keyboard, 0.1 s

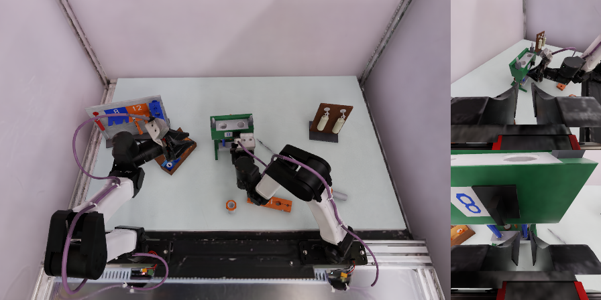R 41 897 559, -7 7 100, 100 0 7, 23. L -128 740 482, 85 0 53, 53 1 -85, 28. Camera 960, -1 86 51, 100 1 0

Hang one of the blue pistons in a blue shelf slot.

R> x23 L> x1
